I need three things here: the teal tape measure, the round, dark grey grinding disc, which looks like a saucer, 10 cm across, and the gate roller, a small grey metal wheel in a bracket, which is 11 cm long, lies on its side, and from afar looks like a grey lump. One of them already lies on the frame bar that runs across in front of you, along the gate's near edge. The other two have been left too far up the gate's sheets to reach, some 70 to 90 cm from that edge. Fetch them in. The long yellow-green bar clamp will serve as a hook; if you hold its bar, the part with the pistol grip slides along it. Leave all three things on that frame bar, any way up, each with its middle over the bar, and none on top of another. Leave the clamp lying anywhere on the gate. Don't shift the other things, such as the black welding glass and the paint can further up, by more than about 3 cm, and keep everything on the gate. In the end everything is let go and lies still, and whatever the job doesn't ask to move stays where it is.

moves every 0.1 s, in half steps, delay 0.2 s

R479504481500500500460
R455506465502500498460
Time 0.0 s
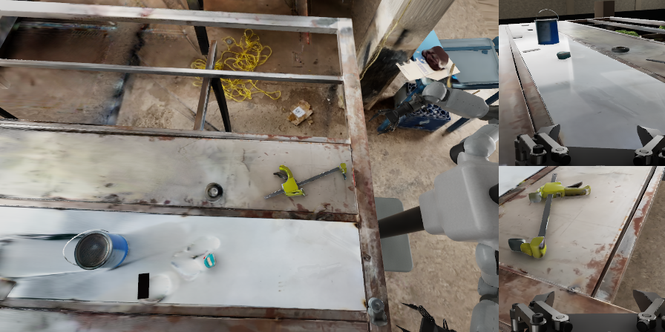C569 R665804418424558469464502593090e807768408 L649801200414528542545503589089e772820219

R425508433502496498462e456476563
R408510416502496498481e434466585
R405522401504494494492
R401520399504492494500
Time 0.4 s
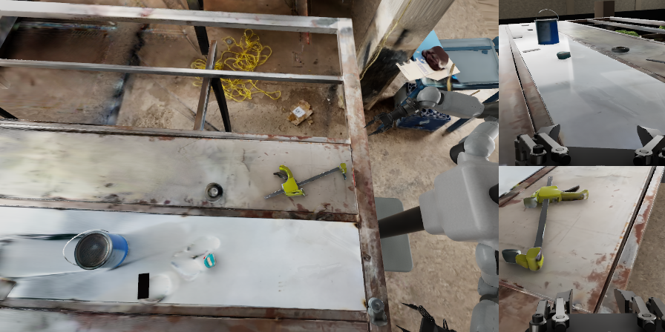C569 R654805411424558472466502594046e801767416 L649801200414528542545503589089e772820219

R394512395502492496500e365472604
R392512397502492498500e345452599
R400522395504492494500
R401524399504492494500
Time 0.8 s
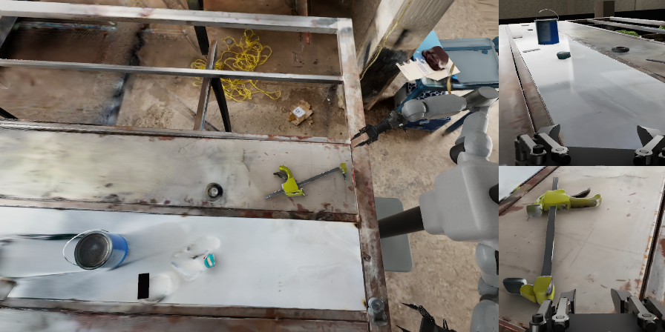C569 R633808395426561472466502594042e779763434 L649801200414528542545503589089e772820219

R396516397506492496500
R395516399506494496500
R395522399504494494500
R395530407506494494500
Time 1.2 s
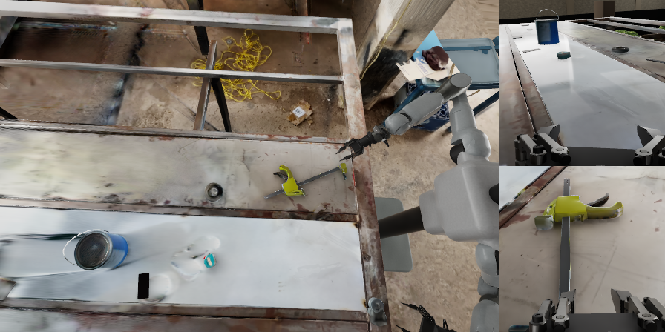C569 R613812377428564473466501594042e745755445 L649801200414528542545503589089e772820219

R402546421507494491500
R407558430505496490500
R426554453505498490500
R448546468505498492500
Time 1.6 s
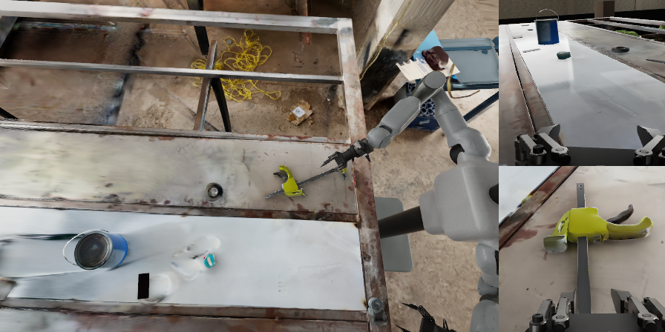C569 R593818362432568473464500593042e711748443 L649801200414528542545503589089e772820219

R473526484
R491514493
R500504498
hold
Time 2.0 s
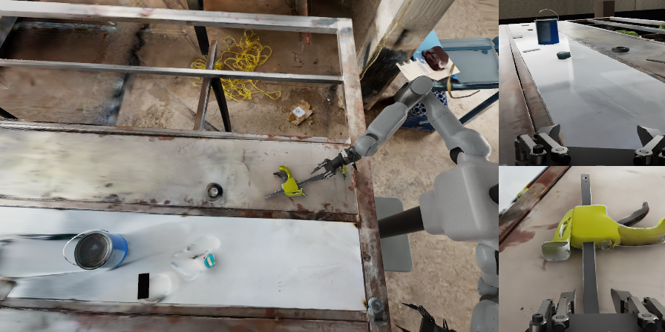C569 R583824356435572475463500593042e696747437 L649801200414528542545503589089e772820219

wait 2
R498504498
R494506498
R492506497
R492506497
R494504494e489484493
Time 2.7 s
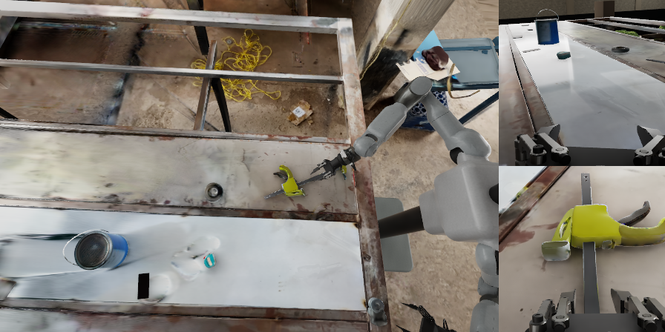C569 R583825356435572475463500593042e695747436 L649801200414528542545503589089e772820219

R494504496e489480493
R490500497
R488498497
R490500495
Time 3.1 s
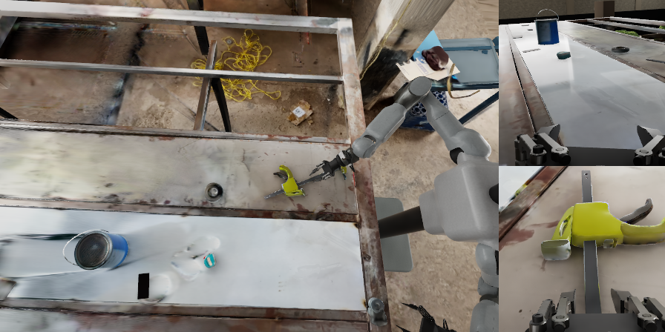C569 R581827356436572475463500593042e693745435 L649801200414528542545503589089e772820219

R492502495
R492504495
R492506495e489484491
R494504494e489482491
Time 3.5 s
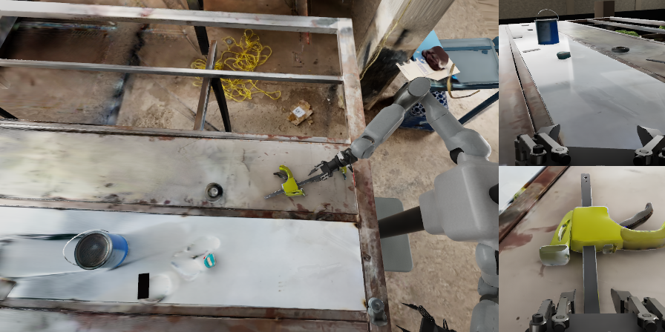C569 R580827355435572475463500593042e692744434 L649801200414528542545503589089e772820219

R492500497
R490496497
R490500497
R490502495
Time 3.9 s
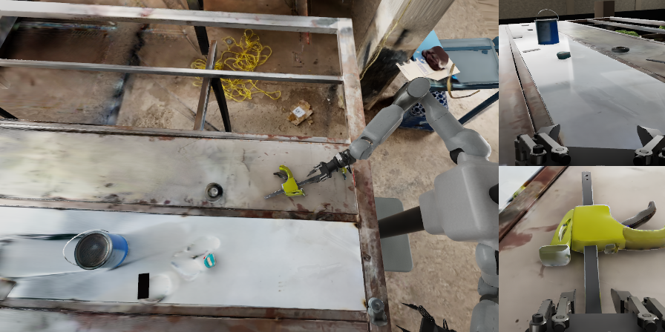C569 R578828354436572475463500593042e689743432 L649801200414528542545503589089e772820219

R492504495
R494504494
R492504495e489488491
R492504495e489486491
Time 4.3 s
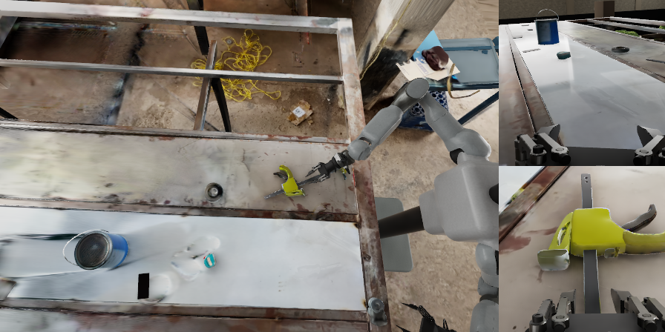C569 R577829354435572475463499593042e688742431 L649801200414528542545503589089e772820219

R490500497
R490498495
R490500495
R492502495
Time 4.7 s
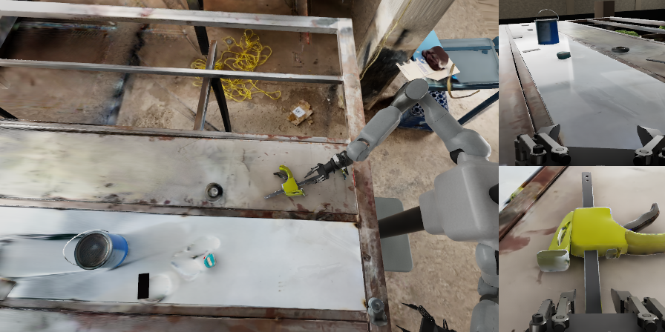C569 R575830353436572475463500593042e686741430 L649801200414528542545503589089e772820219

R494504496
R496506496
R498508498
R500510498
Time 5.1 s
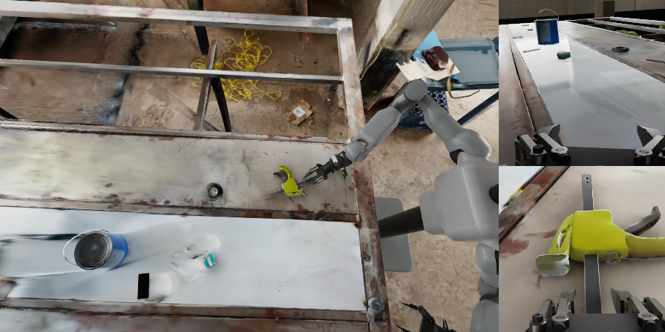C569 R574830352435572475463500593042e685741429 L649801200414528542545503589089e772820219

R500510500
R500510500
R500510500
R500512498
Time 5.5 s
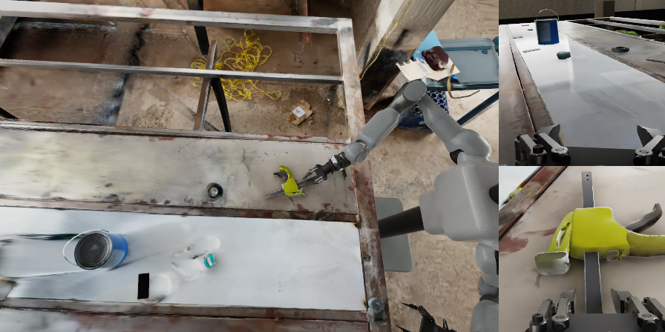C569 R574832352435572475463500593042e684742429 L649801200414528542545503589089e772820219

R500512498
R502512500
R500500500
R500500500500500500500
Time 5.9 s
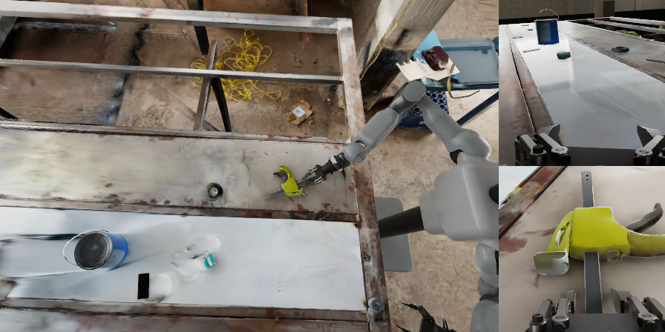C569 R573833352435571474463500593042e684742428 L649801200414528542545503589089e772820219

hold
hold
hold
hold
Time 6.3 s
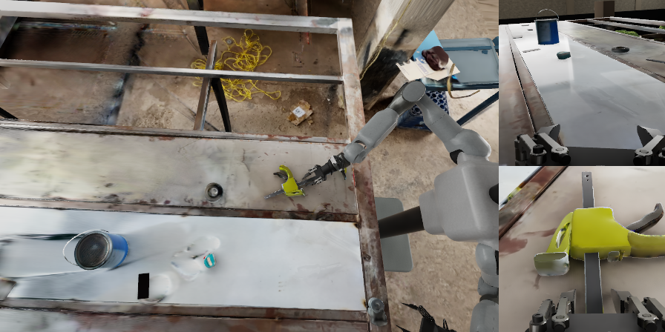C569 R573833352435571474463500593042e684742428 L649801200414528542545503589089e772820219

R500502502500500500460
R500502502500500500460
R500500502500500500469
R500500502500500500482
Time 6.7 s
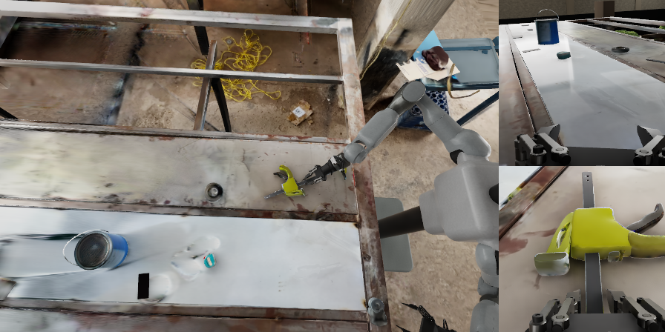C569 R573833352435571474463500593018e684742428 L649801200414528542545503589089e772820219

R500500502500500500482
R500500500500500500482
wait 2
R500476500
R500454500
R496434498
R486420495498500504490
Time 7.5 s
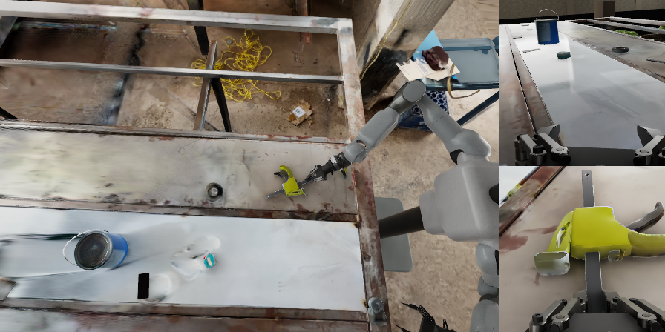C569 R574833353436573475463500593018e684742429 L649801200414528542545503589089e772820219

R483440493
R485462493
R490480495
R490480495
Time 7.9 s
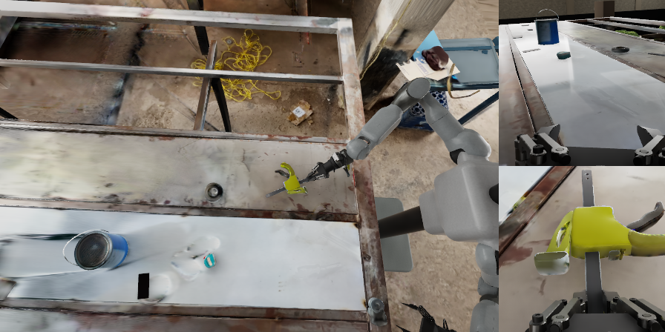C569 R574825353437573475463500593018e686739430 L649801200414528542545503589089e772820219

R490480495
R490480495
R492484497
R494490498
R498494498
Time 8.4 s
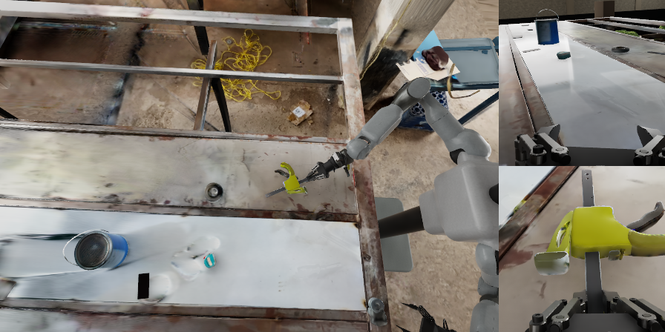C569 R574823352436573475463500593018e686739430 L649801200414528542545503589089e772820219

R498496498
hold
hold
hold
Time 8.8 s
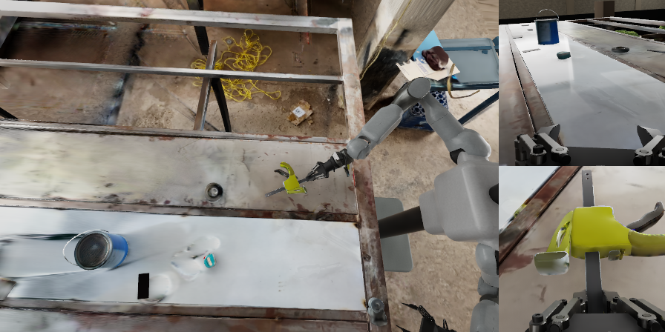C569 R573822352435572474463500593018e686738430 L649801200414528542545503589089e772820219

R508500499500490500490 L500500500500500500460
R516500499500480500490 L500500500500500500460
R525502506500472498490 L500500500500500500463e531472484
R529504512500464498490 L500500500500500500483e541462479
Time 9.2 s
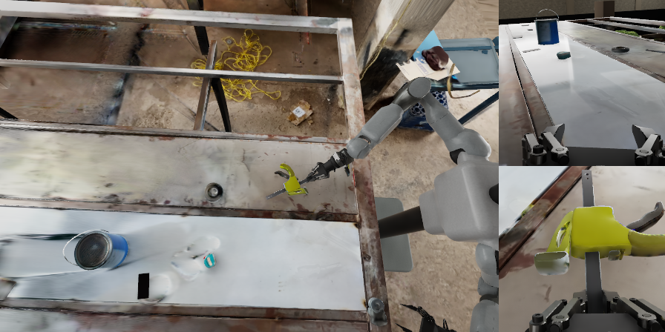C569 R574822351437572470458500591018e687738430 L649801200414528542545503589069e773820219

R533502512500460500490e527480512 L494510523498506496493
R535502514502458500490e521476507 L483504545498510498500
R535500512502456500490 L471502576498518498500e515462459
R531498512500456500490 L465504595496522496500e512454443
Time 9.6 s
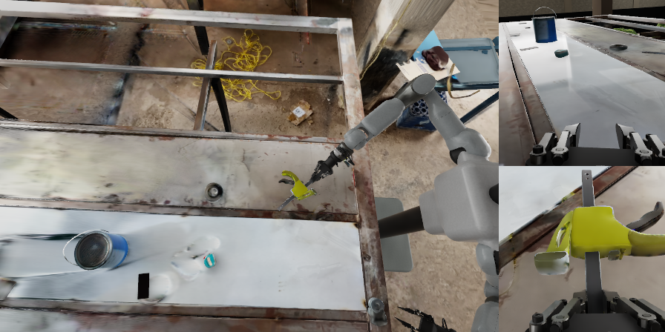C569 R581822350448572453433500574018e692736433 L648802202415529544547503588043e776816216

R533502512500456498490 L464512609495526492500
R533504510502456498490 L464510611498526494500
R534504506502456498490 L462508611498526494500
R534504504500454498490 L462510611498524494500e459464427
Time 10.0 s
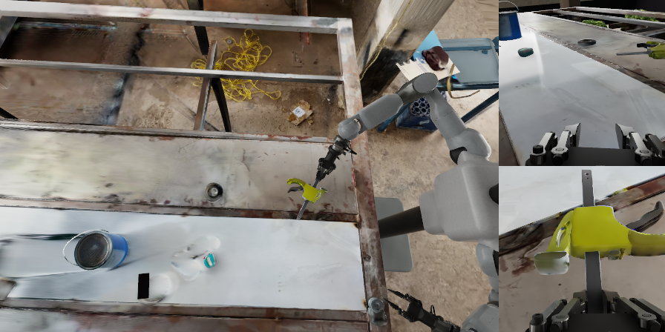C569 R588821350467572438412500547018e692734432 L641804220424534555560504580042e774811207

R534506504500454498490 L462510611498524496500e450456421
R534510506502456498490 L466514613498526494500
R534510502502458498490 L466514613497526492500
R534508500502458498490 L464512613497526492500
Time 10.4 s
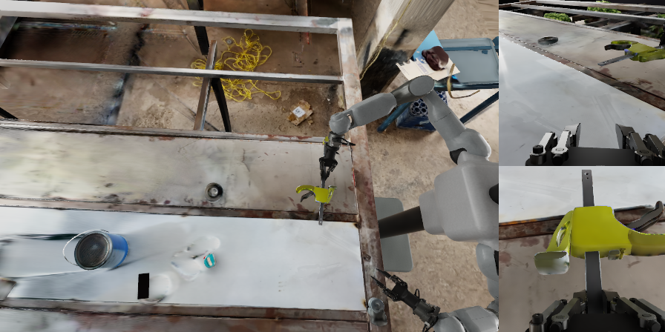C569 R596820350490571431401499514018e686733428 L633805242435538566573504568042e763806194

R528512498502464498490 L464514611499524492500e394436423
R522514496500470498490 L464516609499524492500e386420426
R516536497500480498490 L467526605497524492500
R510556499500490498490 L467528603499524492500
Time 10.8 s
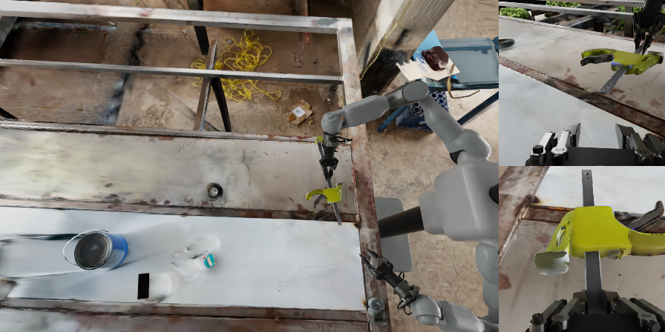C569 R603821351511572432402499483018e679735423 L624807267452543576586503552042e738798181

R510564499 L469536604501524492500e380500509
R506560500 L471544602504524494500e390524532
R506538500 L477552594506522496500
R506518502 L480556590508520495500
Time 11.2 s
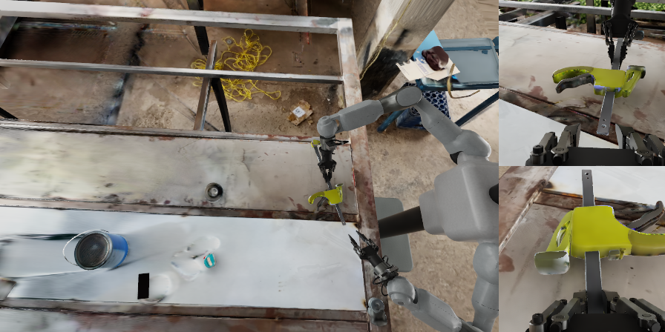C569 R603829350514572432403498478018e675738420 L619811285466546582593502537042e717795179

R504506500 L487550567508514495500
R502506500e493492492 L489542549508510497500
R502506500e493492492 L494526523506502498500
L501516508504498496500e500496496
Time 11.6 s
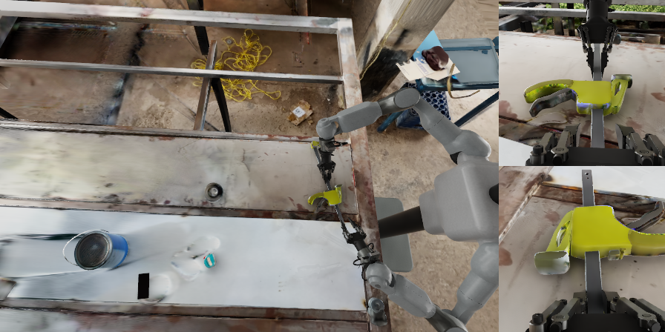C569 R604832350515572432403499478018e675739420 L615819301479544587597502523042e703803188

L502510500504496496500e505490490
L502508500504498496500
L504508500504498496500
L502508500504496496500
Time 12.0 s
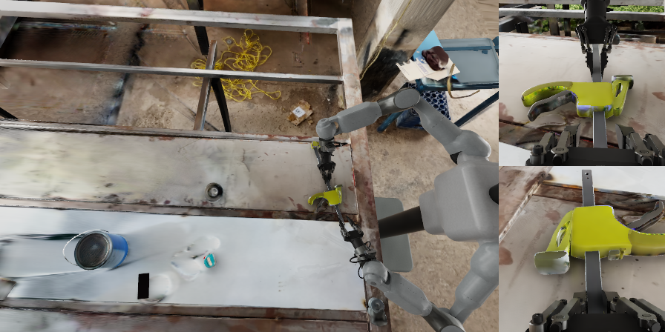C569 R604833350515572432402500478018e674739419 L614821303480543588598502521042e700803189

L502510498
L504504500
hold
hold
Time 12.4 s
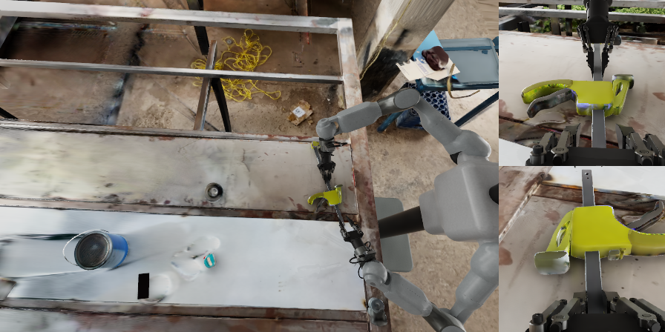C569 R604833350515572432402500478018e674738419 L614821303480542588597500523042e701803189

hold
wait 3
L496514524500500500491
L489528547502502500491
L488538561504502500493
